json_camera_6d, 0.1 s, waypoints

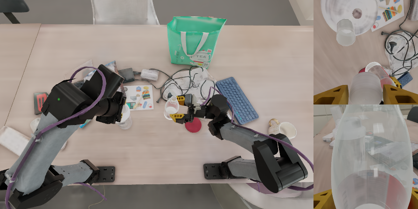R 71 16 720, -99 -11 11, 14 -90 40, 58. L -125 14 583, 21 8 98, 24 -97 3, 27. Camera 850, 1 -38 -93
{"right": {"position": [0.071, 0.016, 0.720], "rotation": [-0.058, -0.412, -0.909, 0.144, -0.905, 0.401], "gripper": 0.058}, "left": {"position": [-0.125, 0.014, 0.583], "rotation": [-0.948, -0.230, 0.219, 0.242, -0.970, 0.028], "gripper": 0.027}}

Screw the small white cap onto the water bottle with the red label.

{"right": {"position": [0.003, 0.124, 0.710], "rotation": [-0.022, -0.330, -0.944, -0.388, -0.867, 0.313], "gripper": 0.048}, "left": {"position": [-0.125, 0.013, 0.583], "rotation": [-0.947, -0.229, 0.226, 0.242, -0.970, 0.031], "gripper": 0.017}}
